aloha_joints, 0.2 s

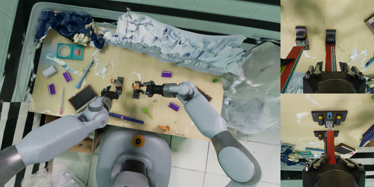R joints -144 -70 67 69 -84 -20 46, 554 63 149, -1 86 -50, -100 0 1, 20. L joints 113 57 -59 -113 21 -4 36, 538 184 161, 50 0 -87, -1 100 -1, 48. Camera 473 15 987, 6 2 -100, 15 -99 -1
[1.979, 0.998, -1.038, -1.964, 0.366, -0.075, 0.625, 0.47, -2.515, -1.221, 1.162, 1.208, -1.458, -0.350, 0.810, 0.20]

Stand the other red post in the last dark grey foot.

[1.979, 0.998, -1.038, -1.964, 0.366, -0.075, 0.625, 0.47, -2.524, -1.224, 1.160, 1.198, -1.461, -0.356, 0.812, 0.00]
